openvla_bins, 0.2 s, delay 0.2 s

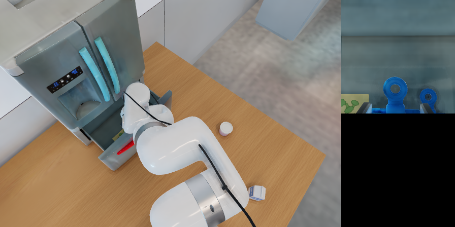R -159 17 942, -20 27 94, 67 -66 34, 49. Camera 952, 1 -44 -90

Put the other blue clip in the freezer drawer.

127 134 134 124 132 126 15
